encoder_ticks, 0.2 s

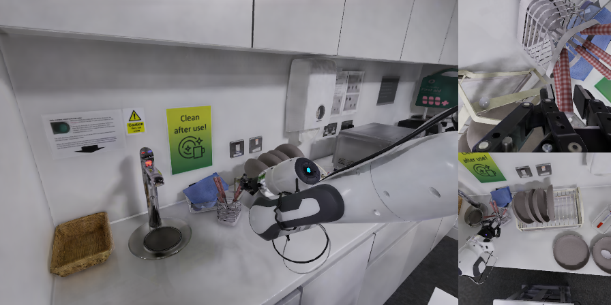R joints -91 -36 109 -128 51 185 44, 676 132 151, 80 -18 -58, 56 56 60, 29. Camera 142 627 555, 75 -58 -33, -61 -79 0
1015,1644,3288,596,2626,4158,2546,29

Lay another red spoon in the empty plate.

963,1651,3327,625,2615,4160,2534,29
